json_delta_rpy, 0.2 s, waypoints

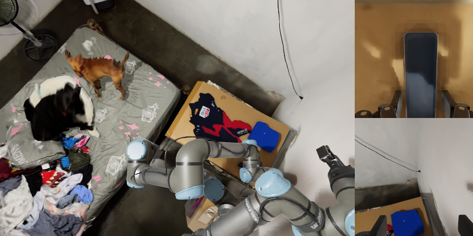R 310 -479 1013, 66 -24 -71, -34 -94 1, 88. L 205 -466 403, 0 0 -100, -100 7 0, 53. Camera 65 10 1635, 20 10 -98, 44 -90 0

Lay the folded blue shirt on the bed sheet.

{"right": {"rotation": {"roll": 0.0, "pitch": 0.0, "yaw": -0.1}}, "left": {"position": {"x": 0.8, "y": -0.1, "z": 2.5}, "rotation": {"roll": 0.2, "pitch": 0.0, "yaw": -0.1}, "grip": 0.65}}
